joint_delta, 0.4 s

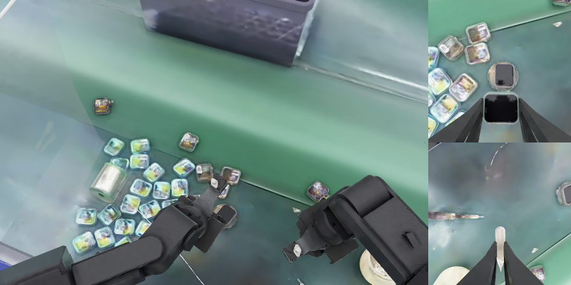R joints -72 15 85 -69 20 78 -20, 461 -34 111, -17 25 -95, 57 81 11, 8. L joints 26 -31 -48 99 38 30 -61, 460 164 65, 53 -15 -84, -27 -96 1, 42. Camera 108 7 1054, 46 19 -87, 39 -92 0

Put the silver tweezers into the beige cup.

R449608525640450509320495 L504511497476502491512489
